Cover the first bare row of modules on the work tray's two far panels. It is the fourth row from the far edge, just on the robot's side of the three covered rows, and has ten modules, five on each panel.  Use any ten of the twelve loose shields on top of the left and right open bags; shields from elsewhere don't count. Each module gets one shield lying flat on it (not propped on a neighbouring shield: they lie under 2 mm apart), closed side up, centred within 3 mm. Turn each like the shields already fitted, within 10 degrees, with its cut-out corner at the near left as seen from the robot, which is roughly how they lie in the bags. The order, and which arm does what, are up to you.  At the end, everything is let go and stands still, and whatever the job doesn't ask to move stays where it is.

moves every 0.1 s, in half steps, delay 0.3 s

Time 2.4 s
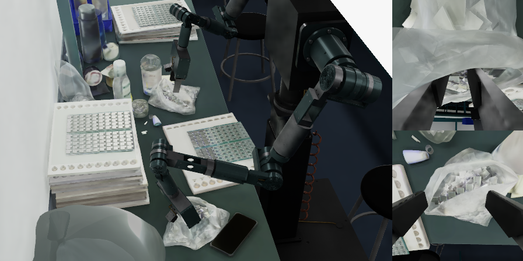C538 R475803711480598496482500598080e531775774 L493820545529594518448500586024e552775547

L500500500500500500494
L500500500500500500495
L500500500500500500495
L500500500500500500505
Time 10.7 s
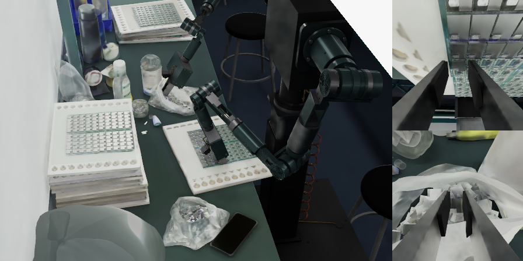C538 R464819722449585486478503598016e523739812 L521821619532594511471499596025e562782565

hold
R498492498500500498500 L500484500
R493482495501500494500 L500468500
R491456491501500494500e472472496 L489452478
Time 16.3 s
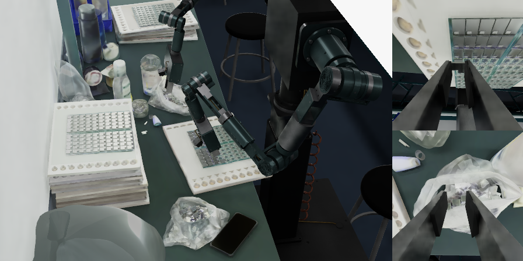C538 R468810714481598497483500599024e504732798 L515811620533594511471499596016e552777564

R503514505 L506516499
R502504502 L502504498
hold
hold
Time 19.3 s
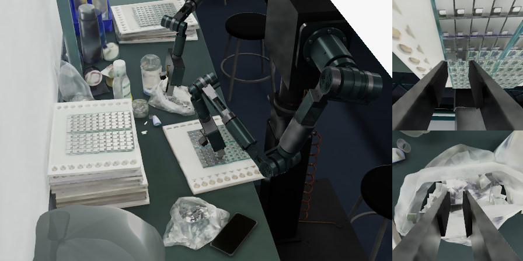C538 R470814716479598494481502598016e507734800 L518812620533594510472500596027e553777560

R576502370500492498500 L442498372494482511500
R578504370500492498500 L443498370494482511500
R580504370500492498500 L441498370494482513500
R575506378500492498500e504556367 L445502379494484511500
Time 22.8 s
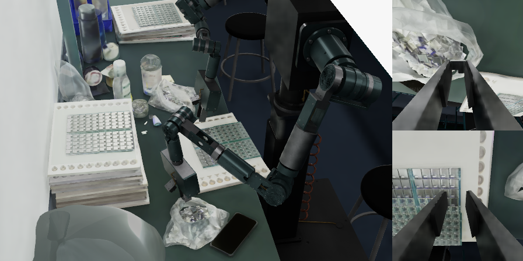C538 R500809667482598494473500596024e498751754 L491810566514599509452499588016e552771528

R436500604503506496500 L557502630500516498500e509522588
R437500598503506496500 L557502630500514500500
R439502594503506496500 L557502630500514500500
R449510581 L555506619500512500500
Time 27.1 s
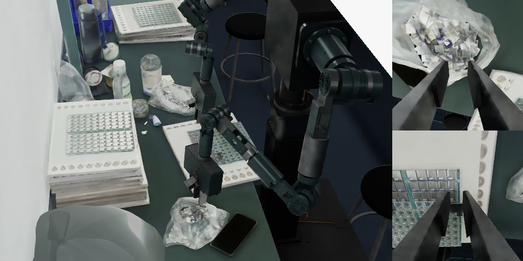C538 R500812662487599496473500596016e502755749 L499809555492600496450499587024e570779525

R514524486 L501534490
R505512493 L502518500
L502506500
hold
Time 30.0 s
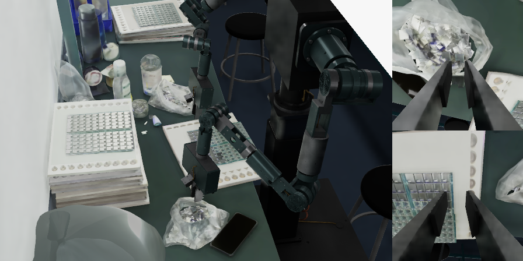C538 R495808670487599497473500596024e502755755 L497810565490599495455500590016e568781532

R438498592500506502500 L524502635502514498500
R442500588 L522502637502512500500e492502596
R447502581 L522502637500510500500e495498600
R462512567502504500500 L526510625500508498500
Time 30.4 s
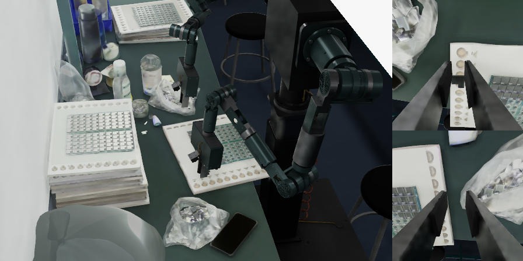C538 R483808689487599497476500597024e503752774 L502811593490599497465500594016e565783549

R474522553 L524518609502506500500
R489528535 L525530578
R498534524 L526540556
R504528513 L519534535
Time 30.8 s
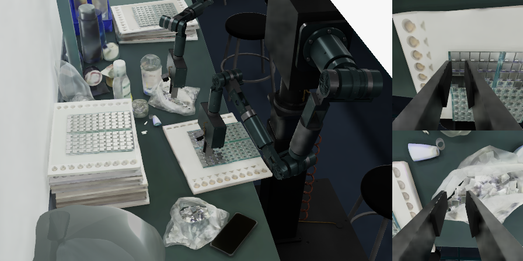C538 R473809704486599497478500598024e506747787 L507812620490599497471500596016e564782566

R507522505 L513524522
R504512501 L506510511
R502504500 L504502503e509502509
hold
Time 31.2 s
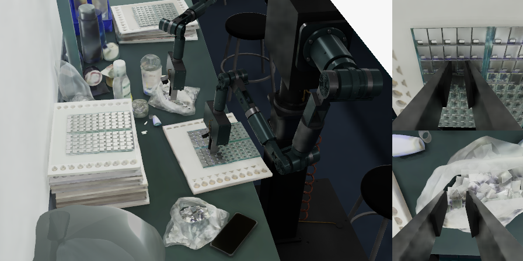C538 R473815707487599497479500598024e508747791 L511819630489599497472500596016e566783571

hold
hold
hold
R502520502 L499506504
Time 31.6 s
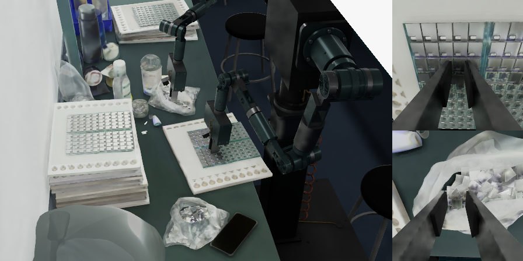C538 R474816708487599497479500598024e509748791 L512820631489599497471499596016e568783573

R506538503 L501512506
R508528503 L501508504
R504508501
hold
hold
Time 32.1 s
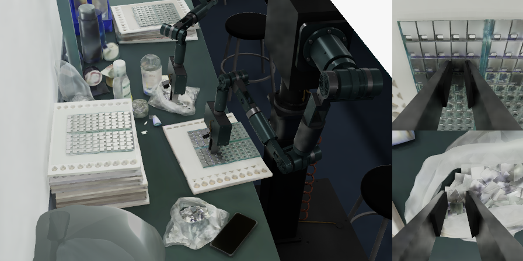C538 R474820708486599497479500598024e510749791 L512821632490599498471499596016e568783573

L500502502
hold
hold
hold
hold
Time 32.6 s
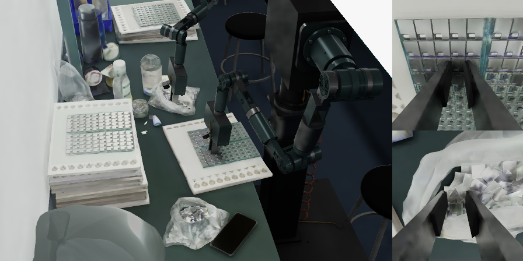C538 R474820708486599497479500598024e510749791 L512821632490599498471499596016e568783573

hold
R500500500498500500487 L500500500500500500514
R500500500498500500487 L500500500500500500508
R500502500500500500494
R500500500500500500495
R500500500500500500495
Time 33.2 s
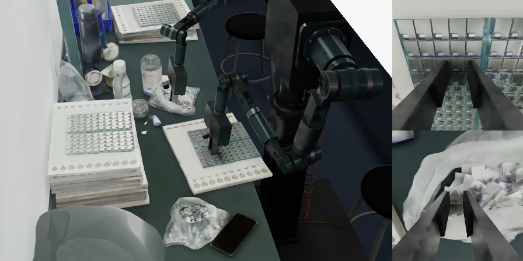C538 R474820708486599496478500598016e510749791 L512821632490599498471499596025e568783573

R500500500500500500495
R500500500500500500505
R494490499 L500482500
R489480494498500502500 L500464500
R490456488 L493446477
R494434487 L487432450500498500500
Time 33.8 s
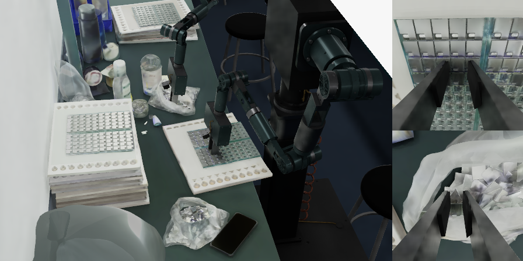C538 R474820708486599496478501598016e510749791 L512821632490599497471500596024e568783573

R520448450500496500500 L475458407500492500500
R543474417 L470488378500490500500
R560490394500496500500 L470500364500486500500
R567498391500494500500 L469500366500484500500
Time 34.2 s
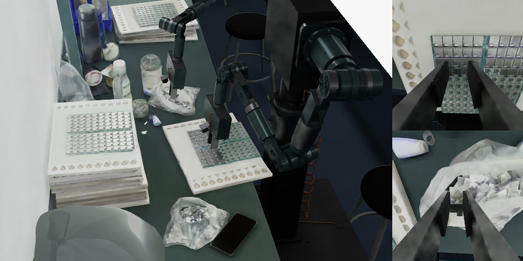C538 R473812705486599496478501598016e507748789 L510810625490599498470499595024e565782572

R571502387498494500500 L471500366498484500500
R571504387500494500500 L469498366498484500500
R569506389 L470498364500484500500
R569506393500496498500e523534388 L470498364500486502500
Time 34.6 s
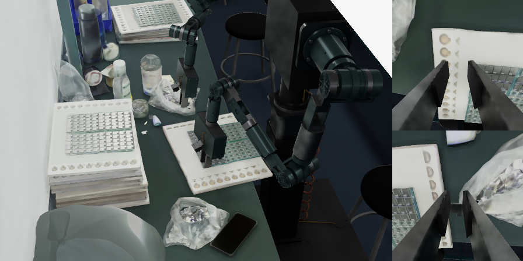C538 R486810684486599496475500597016e504753770 L504809597490599497461499592024e567784557

R563510406e531532401 L474504375500488502500
R557516414498496500500 L476508387500490500500e514496460
R540528435 L484526417e520500475
R529538456 L490542444
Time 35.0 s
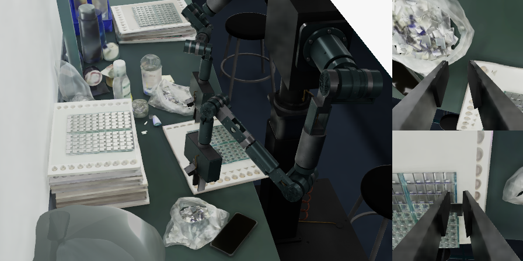C538 R499811663487599497473500596016e505760748 L498809570491599496452499587024e569783543

R518534474 L497540465
R510526485 L499528480
R505512493 L499514492
L501504496
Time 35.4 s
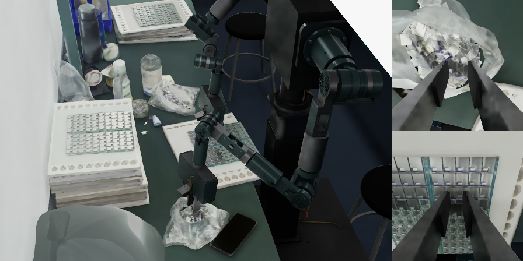C538 R507817651487599496471500596016e510763737 L494814554490599496449499586024e573783536

hold
hold
hold
R500506498 L501520496
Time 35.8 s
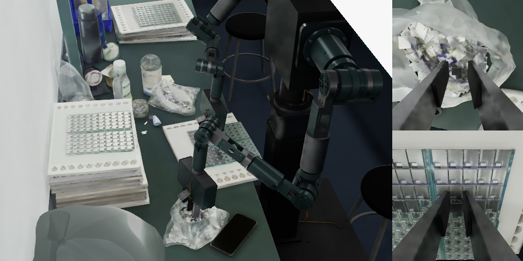C538 R508820649487599496471500596016e511764736 L494817552491599495449499586024e574783535

R502510498 L499538494
R502506500 L501526496
L502508498
hold
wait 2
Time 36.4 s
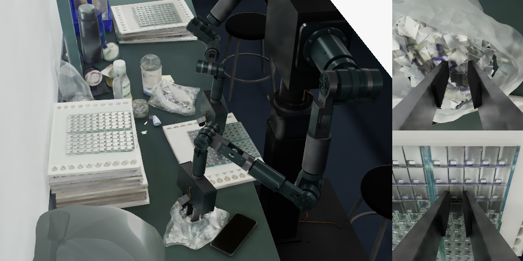C538 R508821649487599496471500596016e512764736 L494822552490599496449499586024e576783534

hold
R500500498
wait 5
R498502500500500500514 L500500498500502498486
R500502500500500500508 L500500500500502498486
L500500500500500500494
L500500500500500500495
L500500500500500500495
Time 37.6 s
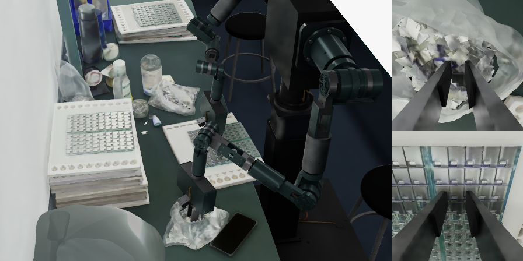C538 R508821649487599496472500596025e512764735 L494822552491599496449499586016e576783534

L500500498500500500495
L500500500500500500505
R500484500 L494492499
R500468500501500496500 L488482496
R491464517 L488454498
R483464534501500496500 L490430502500502502500
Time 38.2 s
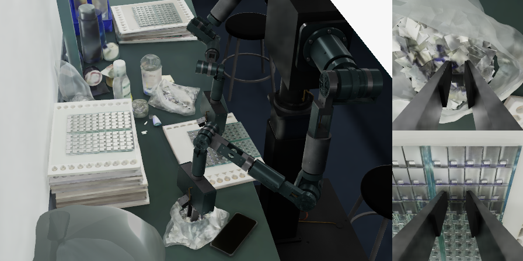C538 R508821649487599496471500596024e511764736 L494822552491600496449499586016e575783534

R478472549503500494500 L500446555502506502500
R475476557503502494500 L517470606502508502500
R472484569503502494500 L525488631502512502500e496514580
R466488576501500494500 L529500634500514500500e500514581
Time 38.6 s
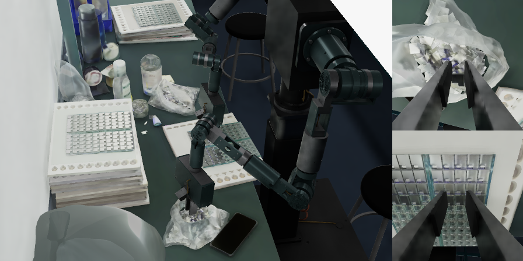C538 R507814654490599497471500596024e509762739 L493812553491599495450500587016e570782536

R466492580501500494500e502502571 L530504636500514498500
R466492580503502496500e504500569 L531502634500514500500
R473494575503502494500 L531502634502514500500
R471492571 L531502632500514500500
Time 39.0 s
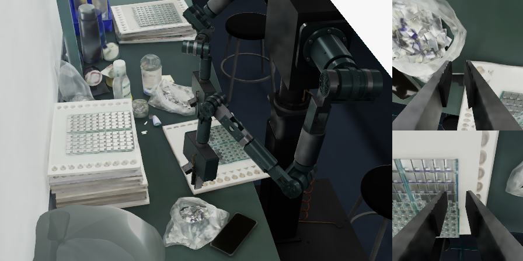C538 R501810668495600498471501596024e506761751 L498810579490599496458500591016e568784550

R472494567501500496500 L531500632500512500500
R474494563503500496500 L531500634500510500500
R478494551 L528506622500508500500e487488559
R482496540 L524510609502506500500e489486549
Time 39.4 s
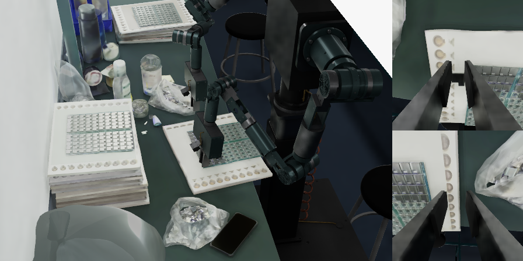C538 R495809683499600499472500596024e506759764 L504811606490599497467500594016e567784564

R485496532 L517526577
R488496528 L510540552
R491498521 L508538529
R493500517 L506528517
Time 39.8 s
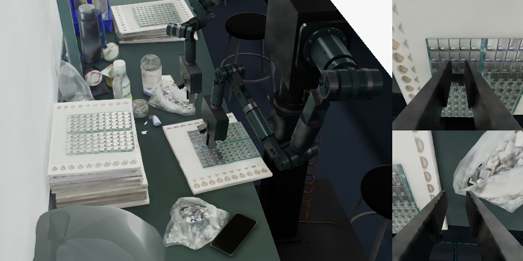C538 R491808693500600501472499596024e507756773 L510813631490599498472499596016e566782575

R497500510 L503512507
hold
hold
hold
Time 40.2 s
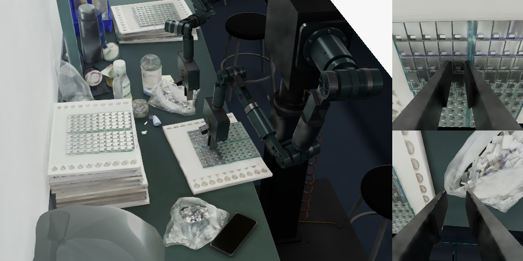C538 R489807697500600501472499596024e507755777 L511820636490599498472499596016e567782578

hold
L501506504
L501512506
L501508504
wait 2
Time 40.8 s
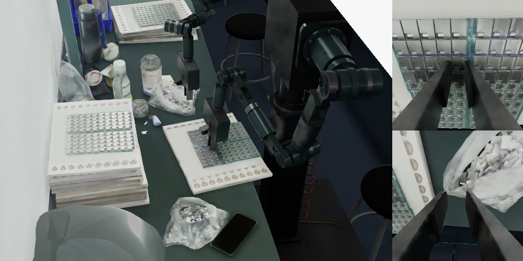C538 R489807697500600501472499596024e507755778 L511821637490599498472499596016e568782578

hold
L500500500498500500514
L500500500498500500511
hold
